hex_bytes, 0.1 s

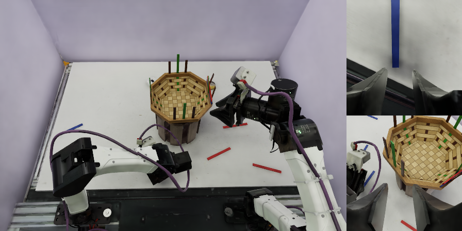R 132 565 399, -82 28 50, 52 0 85, 31. L -48 879 306, -20 89 40, 84 -5 53, 33. Camera 927, 1 84 55, 100 -1 0

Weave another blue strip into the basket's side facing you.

800800800800800800A1F8057FF7FB800800800A22
